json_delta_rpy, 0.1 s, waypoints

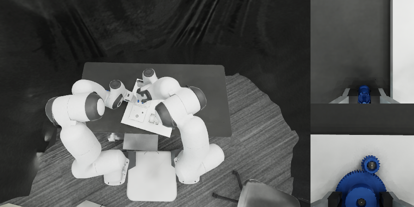R 522 1 30, 0 0 -100, -30 -95 0, 42. L 450 207 16, 0 0 -100, -30 -95 0, 12. Camera 39 -43 1177, 31 1 -95, -2 -100 -1

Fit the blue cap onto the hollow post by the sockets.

{"right": {"position": {"x": 0.0, "y": 0.0, "z": 30.0}, "rotation": {"roll": 0.2, "pitch": 0.2, "yaw": -0.1}, "grip": 0.57}, "left": {"position": {"x": -0.8, "y": 0.4, "z": 0.4}, "rotation": {"roll": -0.2, "pitch": -0.1, "yaw": -0.4}, "grip": 0.00}}
